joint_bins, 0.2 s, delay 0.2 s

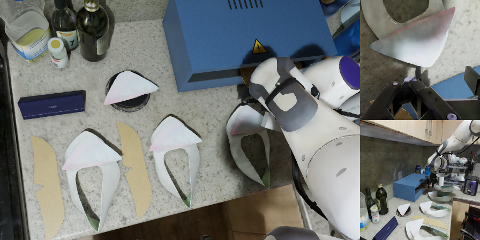R joints -8 26 -16 -114 26 142 -29, 586 -219 122, 13 12 -98, 22 97 14, 62. Camera 301 203 953, 27 -23 -94, -6 -97 22

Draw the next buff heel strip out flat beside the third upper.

122 129 134 131 130 133 101 179
